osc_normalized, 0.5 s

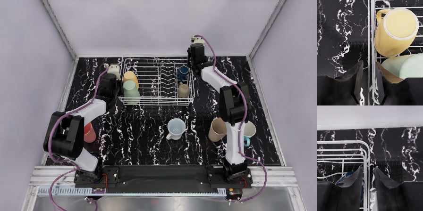R 595 -166 136, 88 -1 -47, -2 -100 -1, 22. L 430 232 117, 87 -1 -49, -2 -100 0, 23. Camera -174 12 952, 50 1 -86, 0 -100 -1

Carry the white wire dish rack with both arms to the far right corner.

[0.001, 0.000, -0.004, 0.004, -0.001, -0.003, 0.51, 0.003, -0.002, 0.003, -0.008, -0.001, -0.003, 0.45]
